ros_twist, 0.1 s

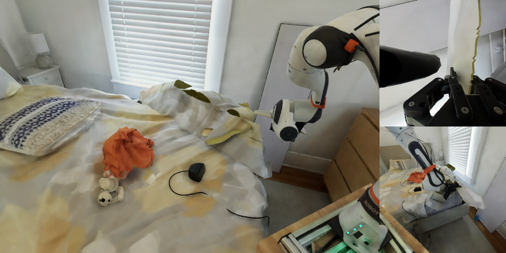R 621 -227 132, 73 -61 -31, -5 41 -91, 18. Camera -68 646 712, 75 -35 -56, -40 -91 4

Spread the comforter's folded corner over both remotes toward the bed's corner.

twist: {linear: {x: 0.010, y: -0.022, z: -0.011}, angular: {x: 0.00, y: 0.00, z: 0.00}}
gripper: {position: 0.000}
